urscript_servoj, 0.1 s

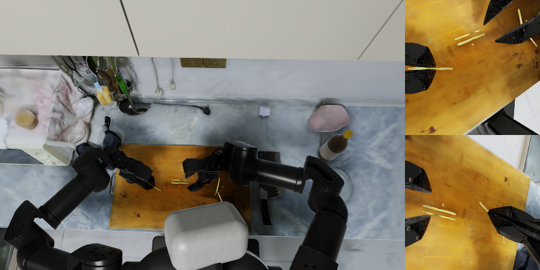R joints -67 -30 91 -104 -31 39 39, 350 74 64, -14 54 -83, 97 25 1, 37. L joints -28 63 -47 -106 -2 4 -76, 331 219 62, -21 -41 -89, -90 44 1, 1. Camera 62 -10 1304, 37 2 -93, 3 -100 -1
servoj([-1.1659, -0.5272, 1.5821, -1.8102, -0.5485, 0.6751, 0.6766]) # right
rq_move(152) # right
servoj([-0.4894, 1.1068, -0.8225, -1.8446, -0.0305, 0.0621, -1.3193]) # left
rq_move(253) # left

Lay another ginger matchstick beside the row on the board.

servoj([-1.2587, -0.5811, 1.6370, -1.8025, -0.4657, 0.5183, 0.8628]) # right
rq_move(89) # right
servoj([-0.4697, 1.1255, -0.7867, -2.0125, 0.0187, 0.3103, -1.2692]) # left
rq_move(255) # left
